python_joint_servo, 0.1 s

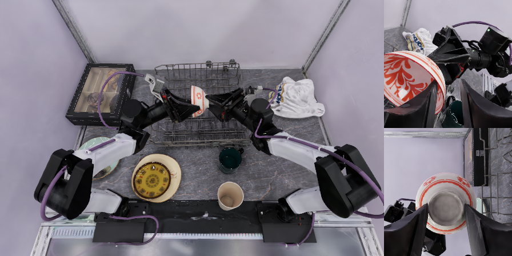R joints 27 83 39 40 -14 86, 349 -33 243, 74 67 -6, -2 -7 -100, 51. L joints -25 81 39 56 41 -36, 304 28 284, 40 -90 18, -84 -28 46, 30. Camera -109 15 853, 49 3 -87, 1 -100 -3
right.servo_j([0.473, 1.457, 0.684, 0.702, -0.252, 1.508])
right.gripper.move(0.051)
left.servo_j([-0.430, 1.416, 0.677, 0.983, 0.713, -0.636])
left.gripper.move(0.030)

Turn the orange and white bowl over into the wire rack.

right.servo_j([0.440, 1.452, 0.711, 0.685, -0.292, 1.494])
right.gripper.move(0.010)
left.servo_j([-0.388, 1.375, 0.620, 0.991, 0.753, -0.662])
